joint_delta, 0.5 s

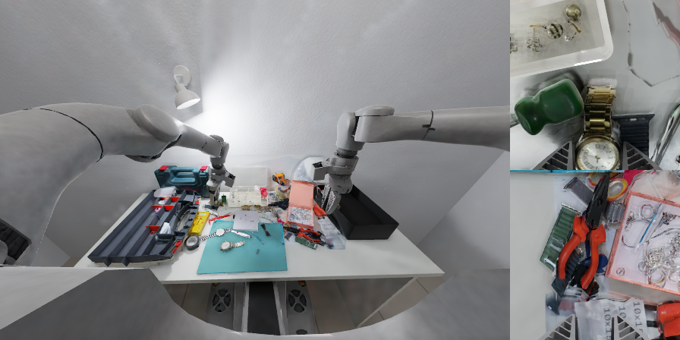R joints 18 -68 -106 -124 11 -57 78, 189 -269 155, 0 0 -100, 100 -4 0, 26. L joints -12 13 141 -49 -37 16 -61, 377 254 21, 4 21 -98, -98 18 0, 36. Base. Camera -238 24 585, 86 0 -50, 0 -100 0

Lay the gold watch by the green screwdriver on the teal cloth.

R500500500500500500500501 L434514501428497523483493 B500500500
